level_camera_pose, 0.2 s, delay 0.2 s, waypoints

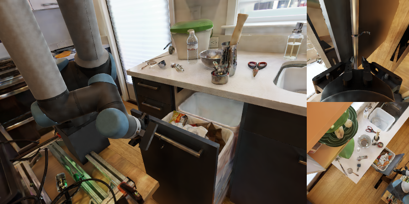R -98 445 528, 15 70 69, -50 66 -56, 28. Camera 369, -7 51 86, 99 13 0
R475611382515570569450566444028

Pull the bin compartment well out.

R471611377516569570451567445028
